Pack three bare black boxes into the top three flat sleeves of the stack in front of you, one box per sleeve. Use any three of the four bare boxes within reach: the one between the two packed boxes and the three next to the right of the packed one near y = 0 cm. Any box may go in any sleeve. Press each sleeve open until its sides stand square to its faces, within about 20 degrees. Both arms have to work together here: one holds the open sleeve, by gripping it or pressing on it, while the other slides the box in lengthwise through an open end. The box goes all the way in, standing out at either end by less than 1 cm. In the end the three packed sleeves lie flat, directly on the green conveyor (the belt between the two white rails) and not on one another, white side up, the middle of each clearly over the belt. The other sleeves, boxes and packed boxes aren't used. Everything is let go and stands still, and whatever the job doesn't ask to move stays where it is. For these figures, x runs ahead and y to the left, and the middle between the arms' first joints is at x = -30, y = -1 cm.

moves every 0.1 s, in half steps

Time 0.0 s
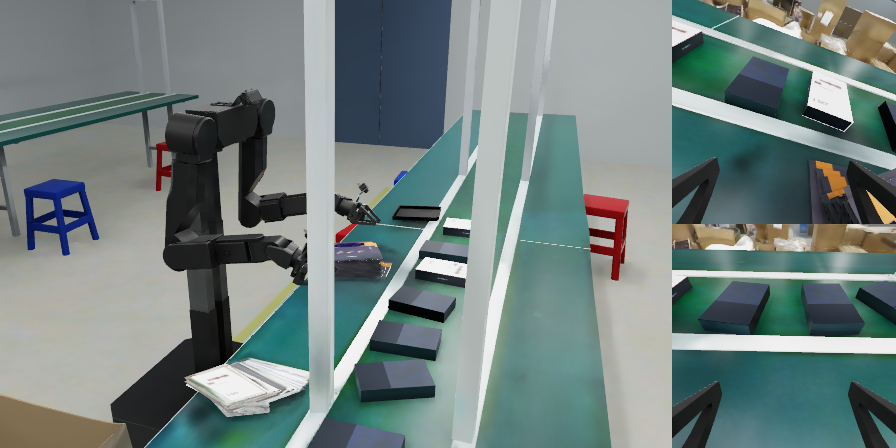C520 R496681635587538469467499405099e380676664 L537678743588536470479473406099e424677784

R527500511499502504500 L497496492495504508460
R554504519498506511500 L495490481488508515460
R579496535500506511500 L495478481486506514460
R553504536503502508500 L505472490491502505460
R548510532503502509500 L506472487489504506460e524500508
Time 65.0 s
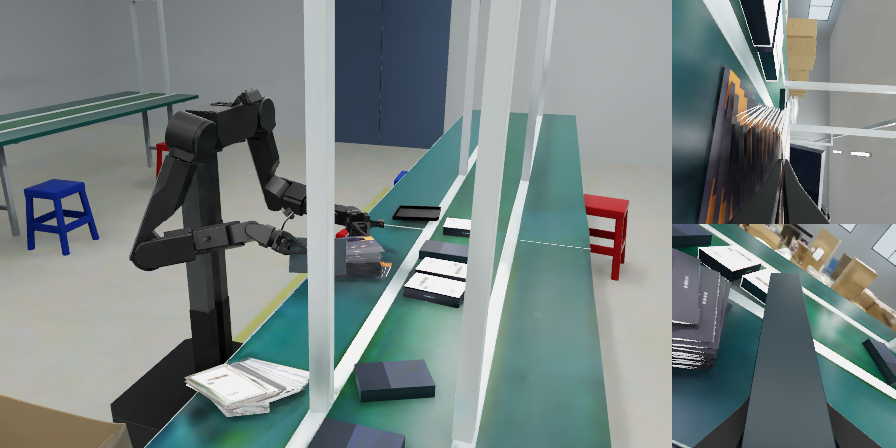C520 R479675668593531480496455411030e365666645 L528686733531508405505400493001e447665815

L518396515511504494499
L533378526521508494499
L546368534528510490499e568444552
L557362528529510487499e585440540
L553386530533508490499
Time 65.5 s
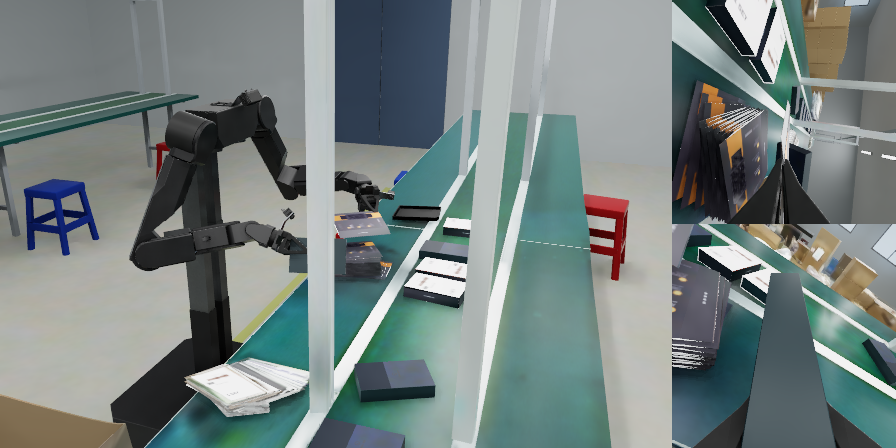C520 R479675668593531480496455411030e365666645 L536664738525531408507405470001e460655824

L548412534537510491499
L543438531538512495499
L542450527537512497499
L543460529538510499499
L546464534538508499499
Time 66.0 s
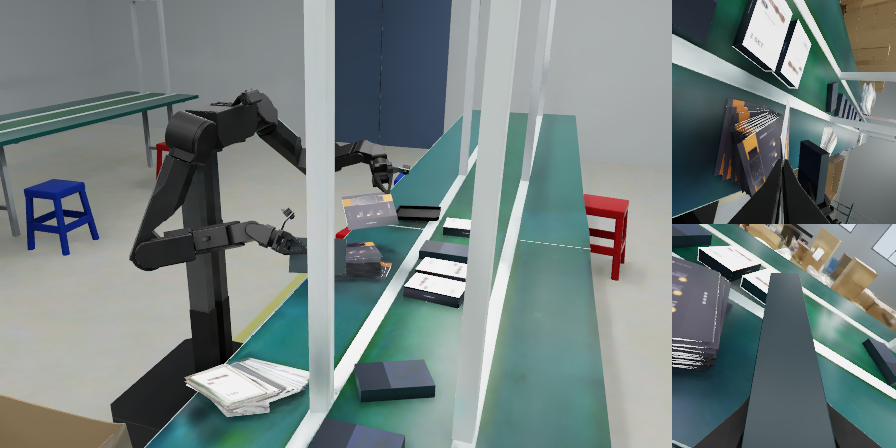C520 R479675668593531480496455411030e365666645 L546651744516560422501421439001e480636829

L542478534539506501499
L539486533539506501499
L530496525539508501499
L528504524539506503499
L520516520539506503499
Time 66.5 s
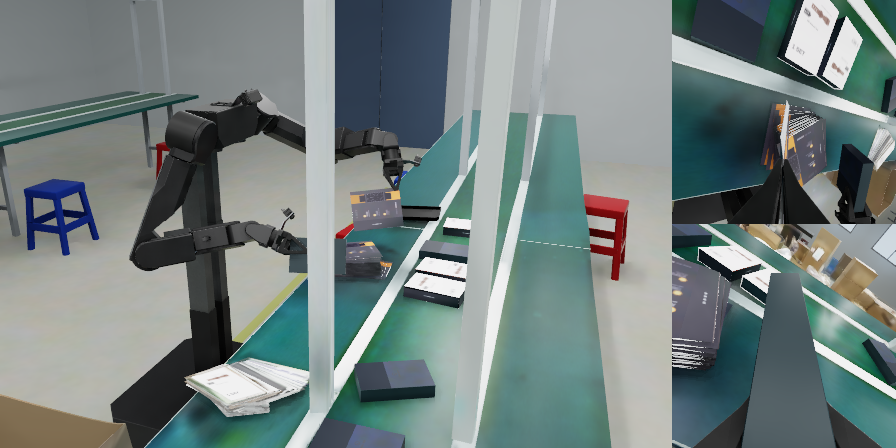C520 R479675668593531480496455411030e365666645 L553651749510584447496447415001e494620826

L517522517539506503499
L508534510538508505499
L506540500537508503499e541450466
L500546494536510504499e541452460
L499546498539510503499
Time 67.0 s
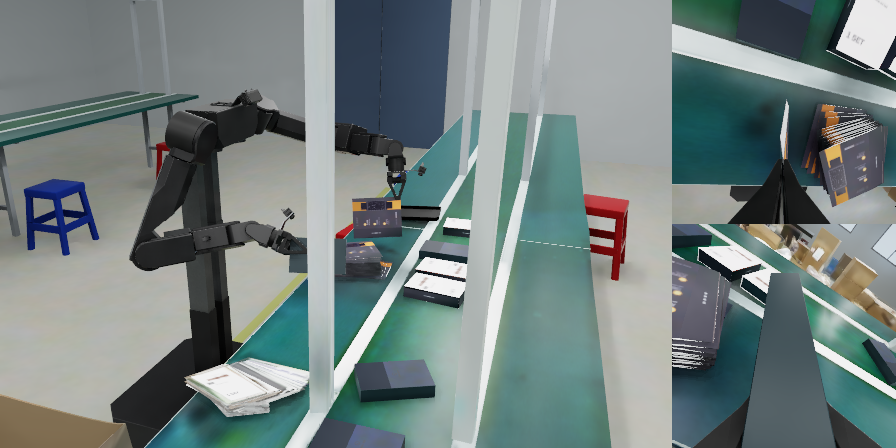C520 R479675668593531480496455411030e365666645 L555660751506598479490480403001e503609818

L500546500536506504499
L495544493528506507499
L501530497522504503499e526468461
L505512502513502502499e520462478
L508504505515502499499
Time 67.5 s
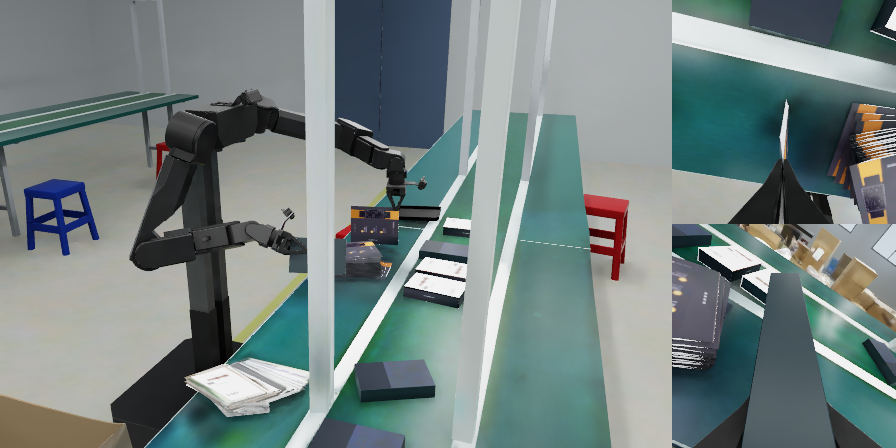C520 R479675668593531480496455411030e365666645 L554669750502600500485501401001e510603808

L505512502513500500499
L497520497511504502499
L497514499511504500499e515474476
L503510503511500500499e515466476
L508502504513502500499
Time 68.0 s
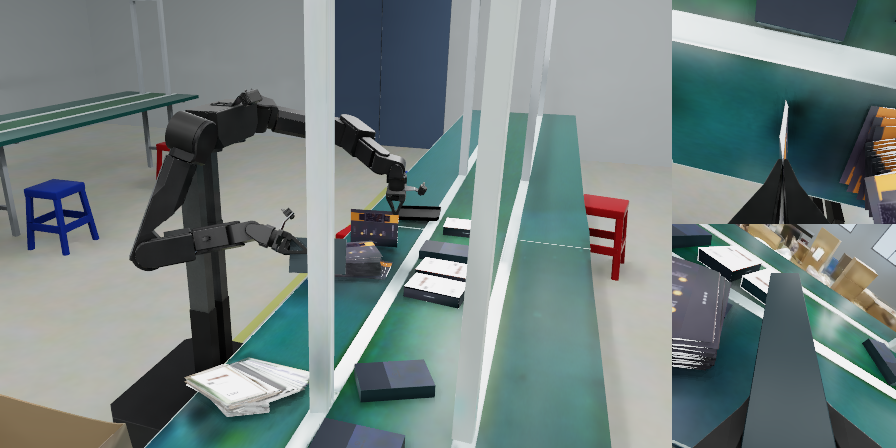C520 R479675668593531480496455411030e365666645 L554673750502599511483511402001e513600803

L506506498508502499499
L500508500
Le502490495
Le501490497
L503496503
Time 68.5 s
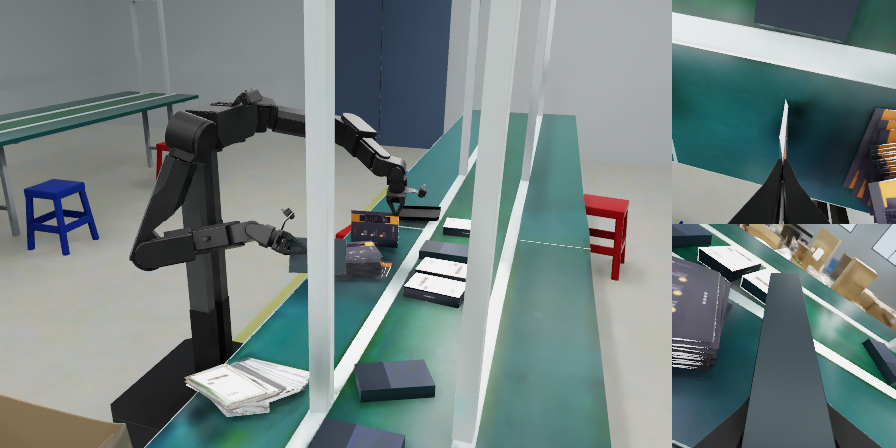C520 R479675668593531480496455411030e365666645 L554674750502599514482514403001e514599800

hold
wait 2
L501508502
L500516500
L498516501
L495512498
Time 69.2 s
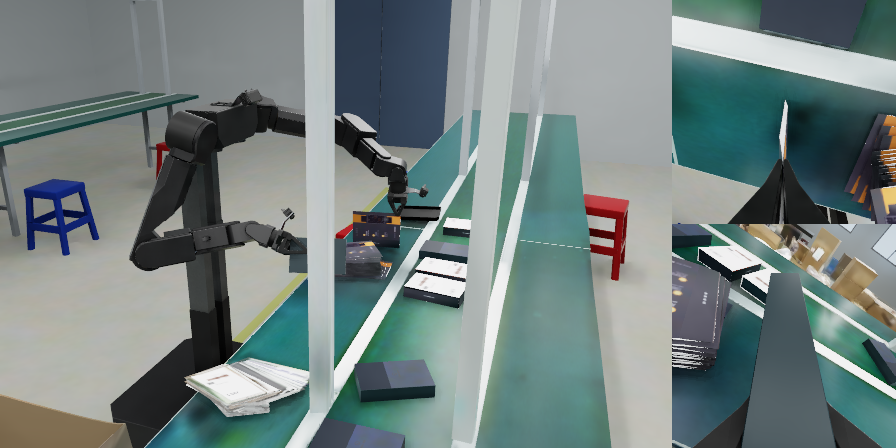C520 R479675668593531480496455411030e365666645 L555674751503599514483514403001e514599800

L494516502499500503524
L496522506499500503524
L492526518495498504532e496500512
L490522525491498505518e492498526
L485524540489500504509
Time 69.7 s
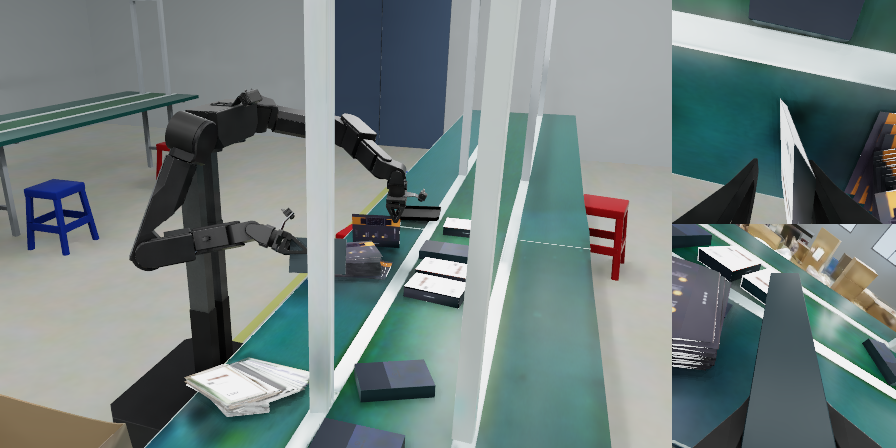C520 R479675668593531480496455411030e365666645 L554679752502600509482509402038e513600802

L477528536480498503500
L458540519477498508500
L450542503476500509500
L457536492477502506500
L460534495479500506500
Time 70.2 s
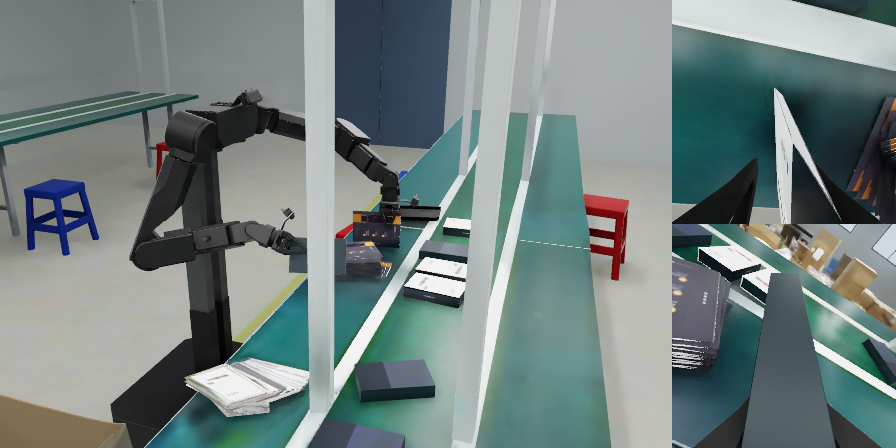C520 R479675668593531480496455411030e365666645 L548687755499600492482492402038e507606813

L472530499486498503500
L478526499492500503500
L483530500
L482538504
L485540505
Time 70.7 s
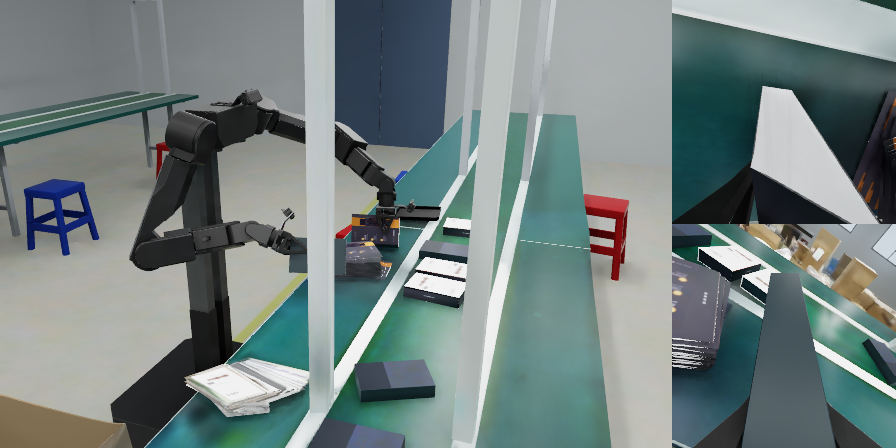C520 R479675668593531480496455411030e365666645 L545693754498599485482485403038e505610815

L488538502
L491530499
L490526497
L492518496499500503493
L492514496499500503493
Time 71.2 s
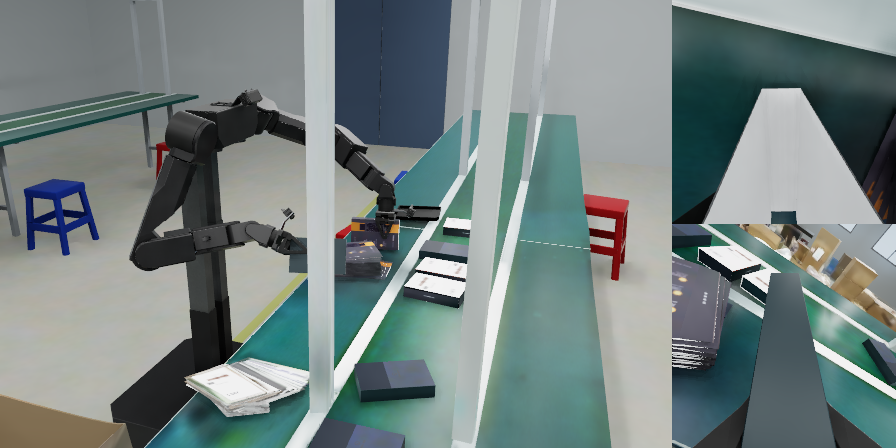C520 R479675668593531480496455411030e365666645 L545697754498599485482484403036e505612814

L490514497499498503494
L491512499
L489502500
L489490500
L489448500
L493408498e494466530
